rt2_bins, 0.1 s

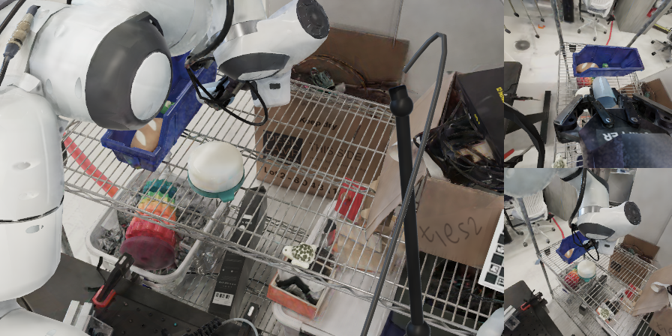R 670 117 246, 15 61 -77, 98 -2 18, 47. Camera -176 -396 1079, 61 32 -73, 45 -89 -1

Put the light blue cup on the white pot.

0 127 128 119 136 131 123 237
